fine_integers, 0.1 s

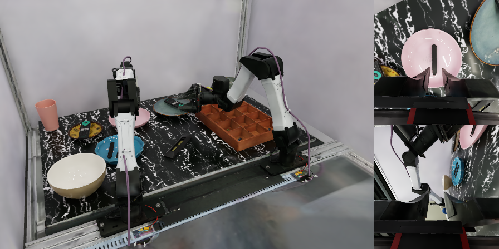R 377 -37 160, 36 93 0, 0 0 -100, 40. L 576 127 68, 53 -20 -82, -35 -94 0, 31. Camera -633 421 705, 78 -37 -51, -44 -90 0
37728,-3697,15975,-15519,2903,-2843,3951,57569,12683,6849,28494,-5187,8903,3090

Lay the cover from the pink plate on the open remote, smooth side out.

37817,-3713,15687,-15579,2962,-2873,4014,57382,13045,6568,28597,-5140,8719,3062
